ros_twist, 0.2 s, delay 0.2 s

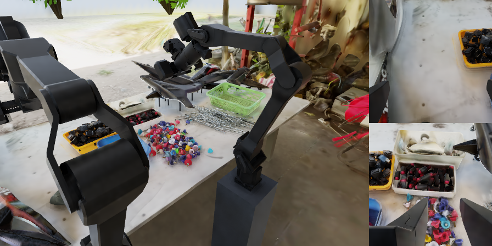R 363 -220 276, 76 -1 -64, 1 -100 2, 28. L 353 224 282, 76 -1 -65, -2 -100 0, 86. Camera -249 292 518, 63 -60 -48, -69 -72 0

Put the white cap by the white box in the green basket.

right_twist: {linear: {x: 0.111, y: 0.121, z: -0.239}, angular: {x: -0.10, y: 1.01, z: 0.37}}
right_gripper: {position: 0.030}
left_twist: {linear: {x: 0.000, y: 0.000, z: 0.000}, angular: {x: 0.00, y: 0.00, z: 0.00}}
left_gripper: {position: 0.086}
